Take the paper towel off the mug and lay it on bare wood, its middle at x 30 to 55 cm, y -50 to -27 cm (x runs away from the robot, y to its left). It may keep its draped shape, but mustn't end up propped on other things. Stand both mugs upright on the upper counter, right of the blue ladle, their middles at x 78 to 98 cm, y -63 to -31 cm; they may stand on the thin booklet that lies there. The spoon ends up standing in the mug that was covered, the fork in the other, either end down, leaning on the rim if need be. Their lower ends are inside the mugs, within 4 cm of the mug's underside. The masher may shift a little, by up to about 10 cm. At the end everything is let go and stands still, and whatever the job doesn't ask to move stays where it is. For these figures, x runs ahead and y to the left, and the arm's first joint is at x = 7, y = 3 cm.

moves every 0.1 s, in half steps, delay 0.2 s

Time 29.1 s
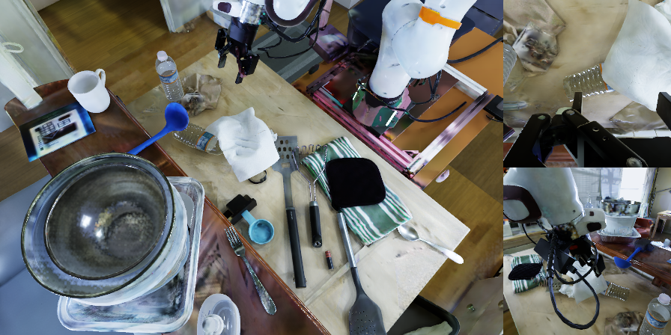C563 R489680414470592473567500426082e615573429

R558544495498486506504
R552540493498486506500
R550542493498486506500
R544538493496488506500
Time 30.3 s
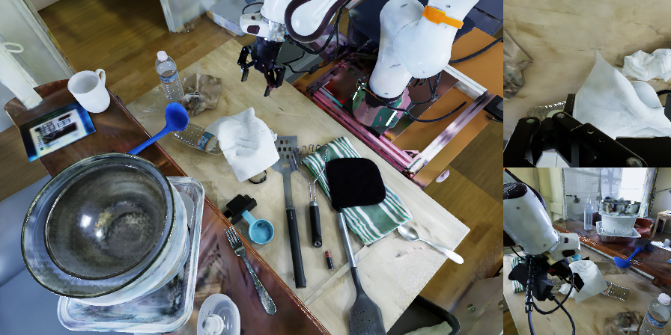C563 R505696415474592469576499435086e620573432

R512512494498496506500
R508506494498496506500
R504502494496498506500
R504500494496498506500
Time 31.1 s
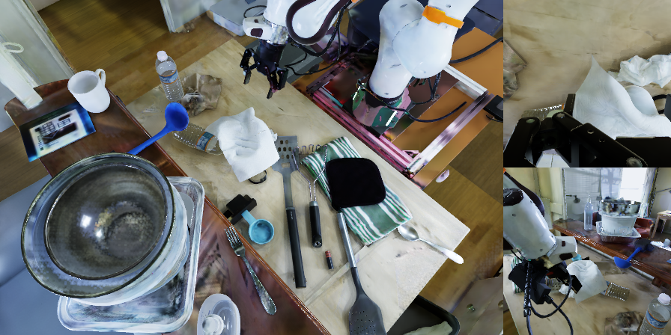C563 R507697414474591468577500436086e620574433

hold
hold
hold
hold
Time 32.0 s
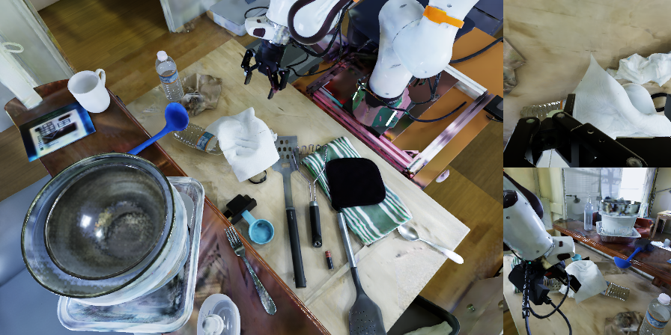C563 R507697413472590467578501437086e619574433

R474570478
R466578476504494496500
R458576475504496496500
R454570475504496496500
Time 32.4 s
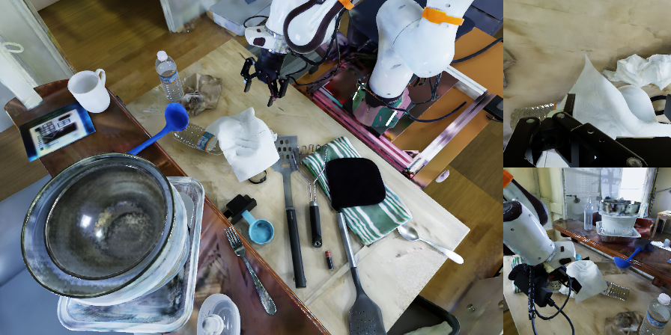C563 R506706409472590465579501438086e610573432

R458552485504498496500
R460544486
R460538486
R466528488
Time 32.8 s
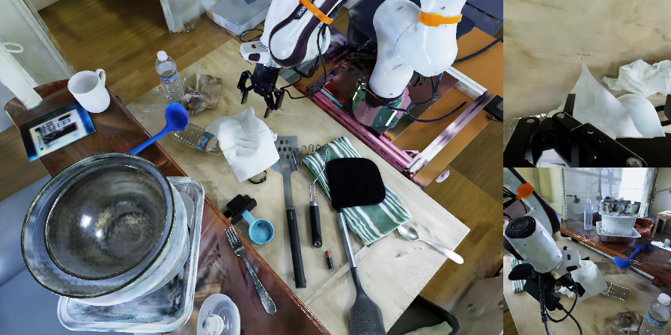C563 R503713406474590466579500439086e600574428

R470526490
R472524490
R474520494
R478516496
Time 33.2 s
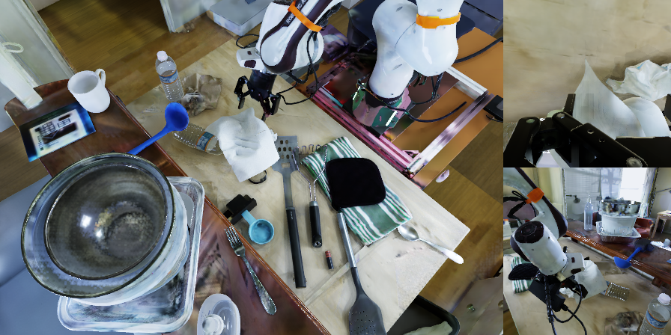C563 R501716404474590466579500439086e595574425

R480510500502502500479
R482506502502504500479
R482502506502508500463
R484502510502510500473
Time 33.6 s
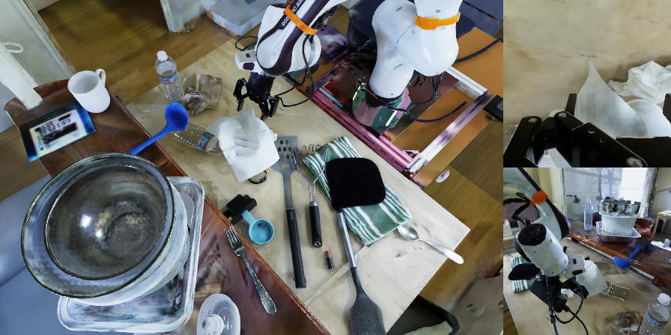C563 R500717404474590466579500439073e593575424

R486500512502514500465
R488498514500516500475
R492498514500518498485
R494500508500514498467
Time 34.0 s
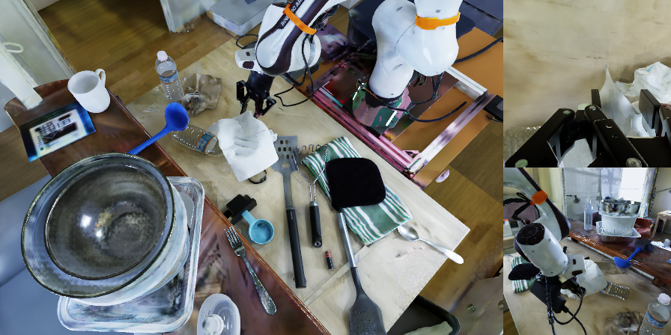C563 R499716406471590469576502435031e593575424

R496500504498510498472
R498500500498506498474
R498500498498506498484
R498500498500504498491
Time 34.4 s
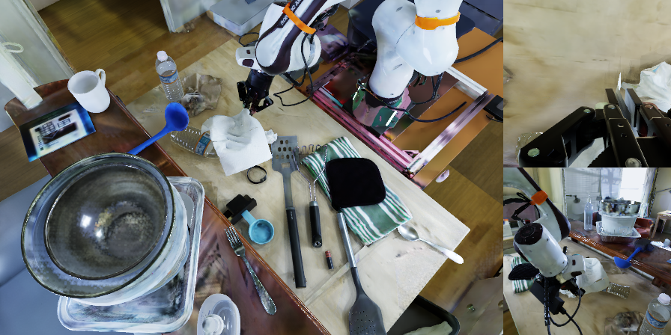C563 R499716407470590469574502433010e593575424

R498500498500504498491
R498500498500504498491
hold
hold
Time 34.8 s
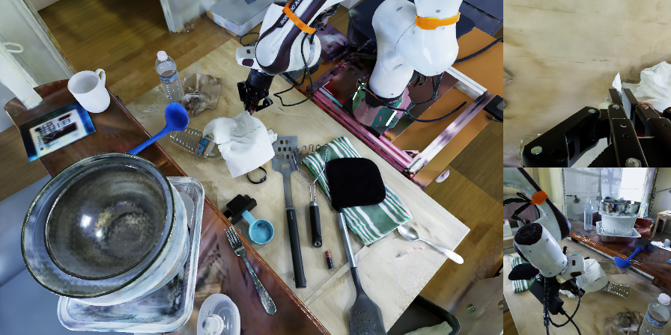C563 R499716407470590469573501431010e593575424

hold
hold
hold
hold
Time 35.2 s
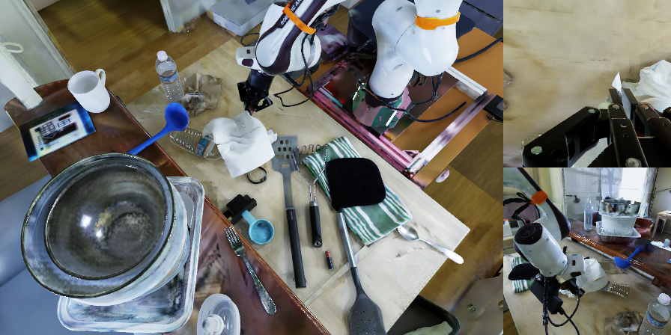C563 R499716407470591470572501431010e593575424

hold
hold
hold
hold
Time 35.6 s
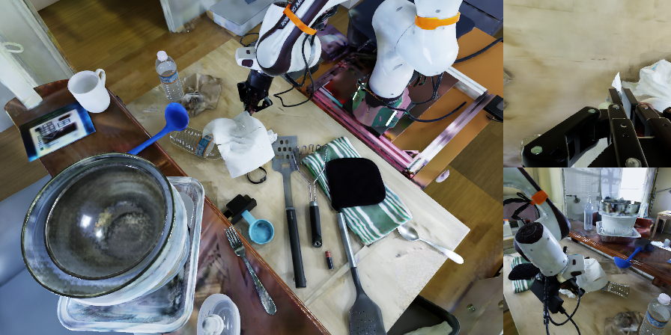C563 R499716407470591470573501431010e593575424

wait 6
R498482502
R500464500
R502428500
R506396498
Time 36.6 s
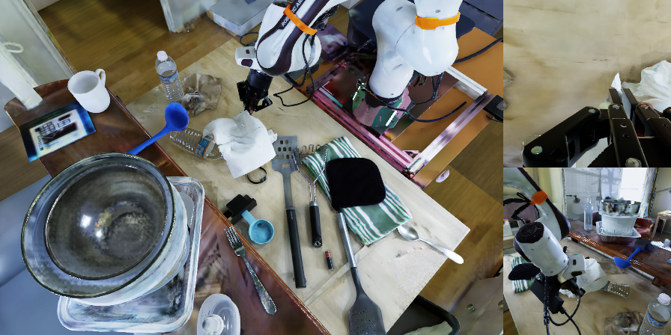C563 R498716408471591471573501431010e595574425

R524368506494510502491
R542352515490522502491
R555374541492528500491
R561404561492528500491
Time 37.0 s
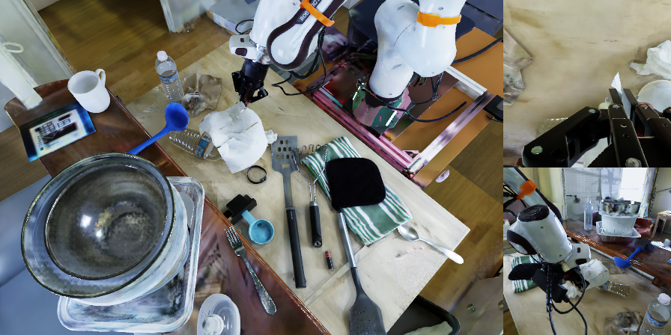C563 R495701410469592474570503428009e606573429

R561434571494526498491
R553474577496520496491
R543502579498516494491
R535520580498514494491
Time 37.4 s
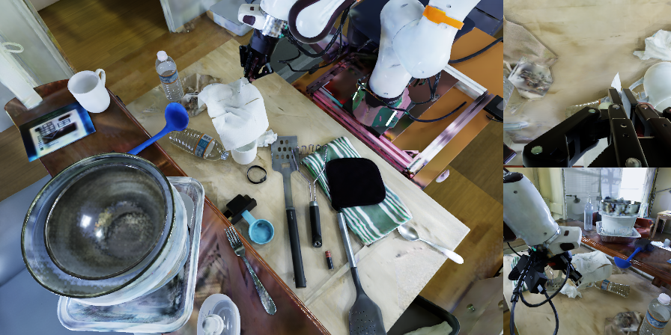C563 R500688422464591478557503418009e623574431

R529522554498508494491
R523524556498506494491
R519528564498506496491
R517534578500508496491
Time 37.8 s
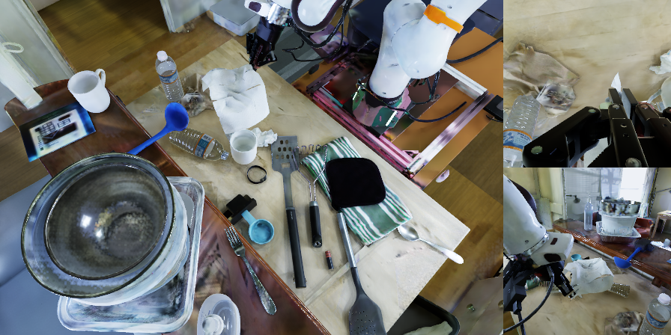C563 R503691433464591480551501414009e626574431

R515528562
R511532564500504496491
R509536568502504496491
R505540582502506496491
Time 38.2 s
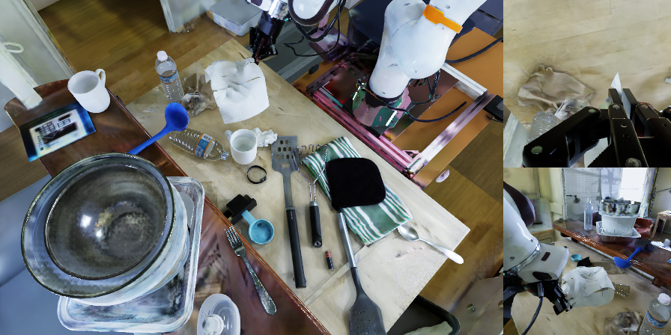C563 R505694442465592482546500411009e624574432

R501532564
R497540564502504498491
R493548564500504498491
R491558570500506498491
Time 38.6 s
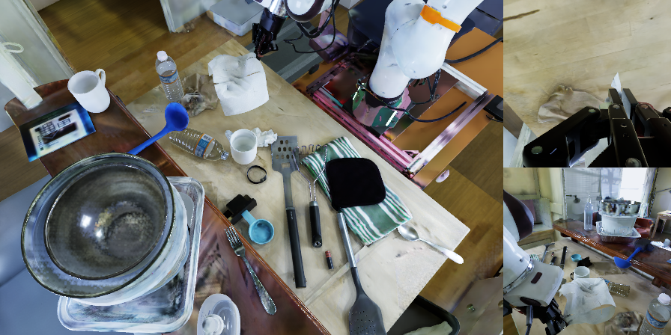C563 R506699452466593485542500409009e619574433

R489546550
R483554546500506498491
R477562542500506498491
R477570544500508498491
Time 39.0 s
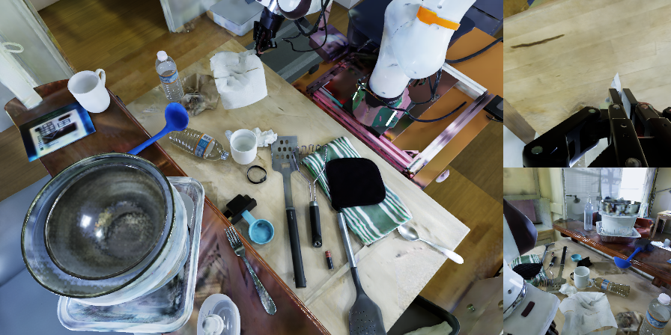C563 R507705462466593487537500407009e610573435

R480560538
R480558534504504498491
R478552526
R478546522502502500491
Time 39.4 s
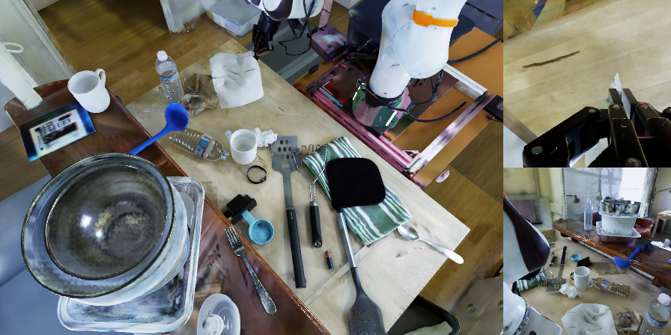C563 R505715468467594488532499405009e597574435

R480542520
R482536518502502500491
R484524510
R486520506
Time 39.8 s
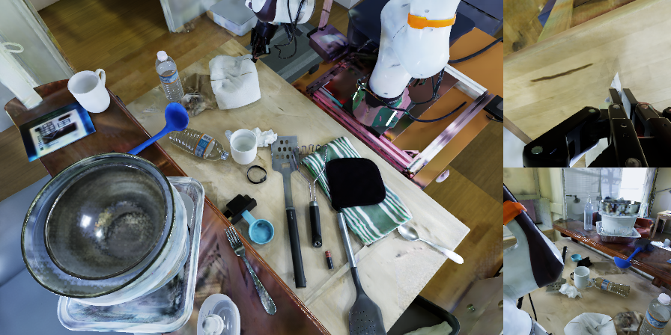C563 R504721471468594490529500404009e588576433

R486516502
R486516502500500504491
R486518500
R486520500
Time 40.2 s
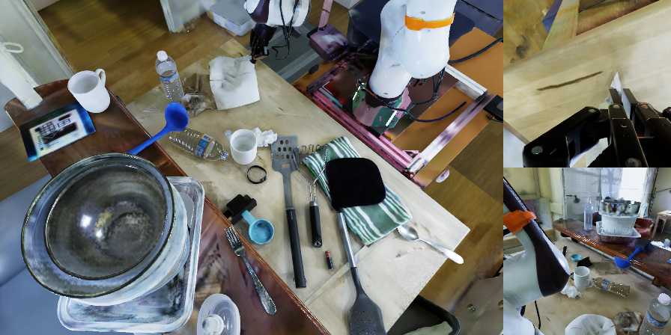C563 R504723472467594491528501404009e584577433

R488518500
R488516500
R490516500
R490514500
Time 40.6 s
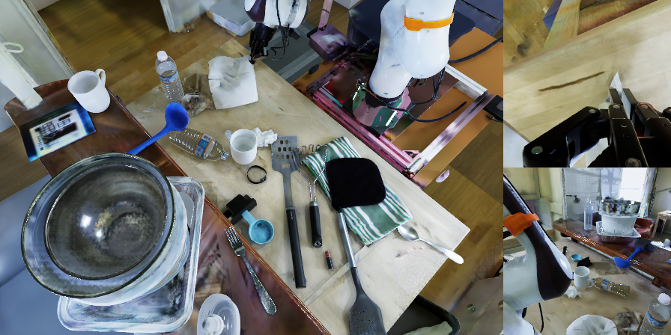C563 R503723473466594491528501404009e583578432

R492514500
R492514500
R492514498
R492514498
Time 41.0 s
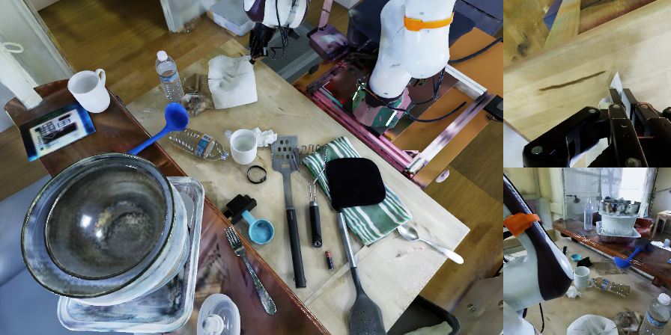C563 R503723473466594491528501404009e583578432

R492514498
R492514498
R494514498
R494514498
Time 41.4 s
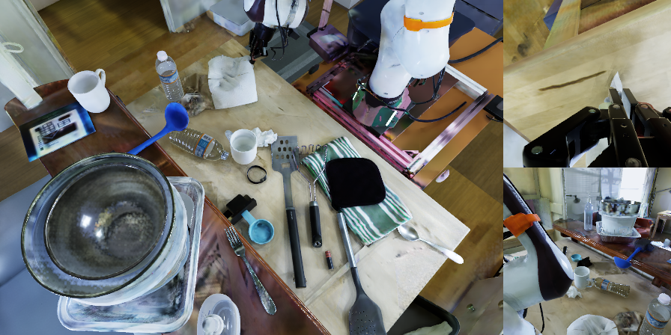C563 R503723473466594491528501404009e583578432

R494514498
R494514498
R494514498
R494514498
R494514498
R494514498
R494514498
R494514498
R494514498
R494514498500498500540
R494514498500498500540
R494514498500498500540
R492510498498498500540
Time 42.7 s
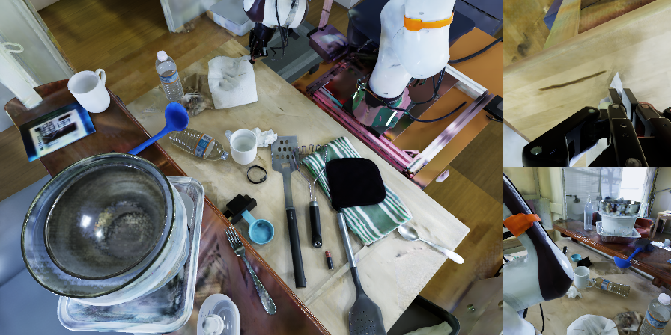C563 R503724473467594491528501404020e582578432

R490504496498498502531
R492500494498498502522
R494496494498498502512
R498496494
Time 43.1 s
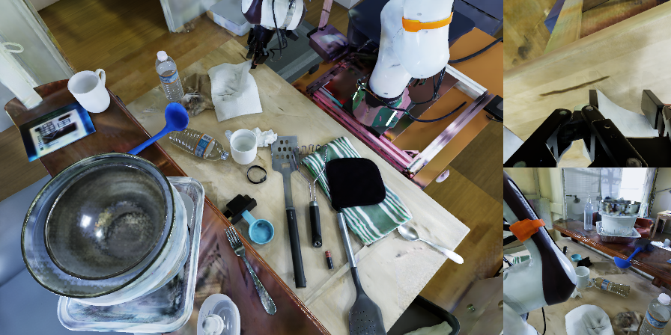C563 R502726473467594492528501404059e579579431

R502496496
R502496498
R504496500
R504496500
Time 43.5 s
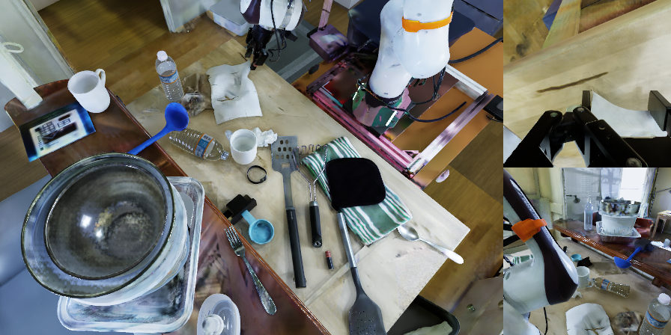C563 R502726473467594491529501404060e579579431

R502496500
R502496498
R502496496
R508478498
